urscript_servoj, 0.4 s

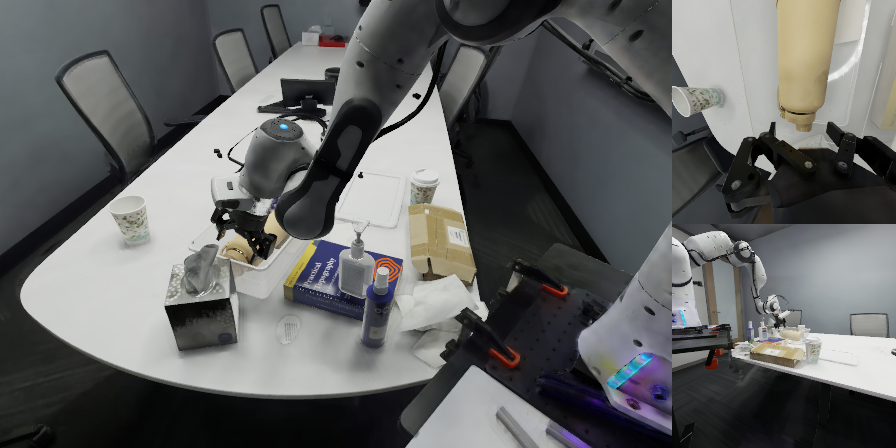R joints 9 57 5 -97 -29 178 -73, 698 223 95, 39 14 -91, -86 -31 -41, 88. Camera 91 543 641, 56 -59 -58, -71 -70 3
servoj([0.1601, 1.0007, 0.0821, -1.6993, -0.4976, 3.1057, -1.2710])
rq_move(0)

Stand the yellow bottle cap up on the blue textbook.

servoj([0.1482, 1.1714, 0.0974, -1.5258, -0.5018, 3.1044, -1.2969])
rq_move(1)
